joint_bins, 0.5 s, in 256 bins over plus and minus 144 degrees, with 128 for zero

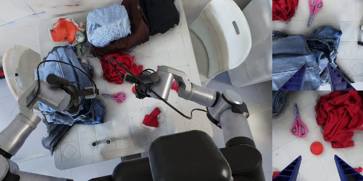R joints -49 -24 45 -101 -44 84 -88, 375 25 141, 21 37 -90, 88 -47 1, 66. L joints -74 89 -76 -110 99 65 140, 340 290 222, 0 -17 -98, -100 -2 0, 44. Camera 186 63 1248, 15 -3 -99, -19 -98 0

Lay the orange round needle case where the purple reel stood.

done
